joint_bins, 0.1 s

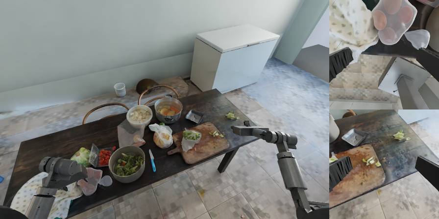R joints 108 -69 -71 -76 12 52 -9, 711 -500 265, 73 1 -68, 1 -100 -1, 96. L joints 87 97 -96 -104 19 102 -34, 372 479 203, 9 4 -99, 45 -89 0, 96. Torso joints 340. Base. Camera 61 -1 1090, 71 0 -71, 0 -100 0

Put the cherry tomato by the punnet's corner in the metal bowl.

128 128 128 128 128 128 128 255 128 128 128 128 128 128 128 255 128 132 128 127
